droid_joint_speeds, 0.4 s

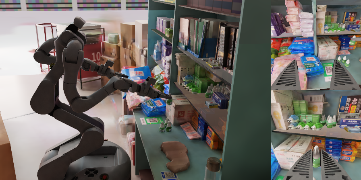R joints -60 -9 -18 -131 10 -51 -9, 604 -59 272, 90 24 -38, 26 -97 1, 25. L joints 128 -3 -9 -163 -4 17 -6, 339 261 303, 92 0 -39, -1 -100 -2, 119. Base. Camera 217 -1794 966, 8 94 -34, 100 -9 0

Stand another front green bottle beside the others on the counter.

[-0.20, 0.12, -0.25, 0.34, -0.18, 0.50, -0.26, 0.87, 0.00, 0.00, 0.00, 0.00, 0.00, 0.00, 0.00, 0.01, 0.000, 0.000, 0.000]
